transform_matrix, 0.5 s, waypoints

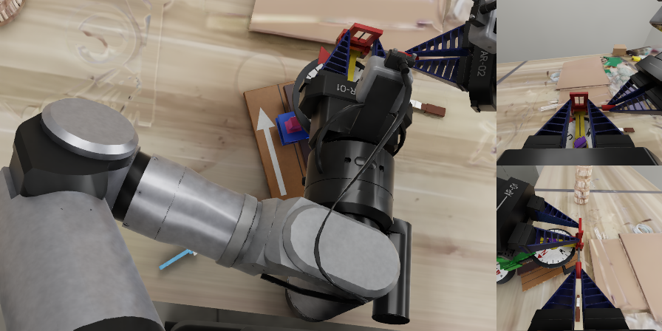R 397 -33 180, 10 76 -64, 99 -10 4, 11. L 397 38 211, 96 -11 -24, -12 -99 -4, 33. Camera 126 220 847, 17 -10 -98, 9 -99 12
right matrix: 0.032 0.994 0.103 0.397 0.642 -0.099 0.760 -0.033 0.766 0.042 -0.641 0.180; gripper: 0.011
left matrix: 0.234 -0.119 0.965 0.397 -0.064 -0.992 -0.107 0.038 0.970 -0.036 -0.240 0.211; gripper: 0.033

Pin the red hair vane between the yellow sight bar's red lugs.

right matrix: 0.032 0.994 0.102 0.398 0.641 -0.099 0.761 -0.020 0.767 0.040 -0.641 0.181; gripper: 0.000
left gripper: 0.000
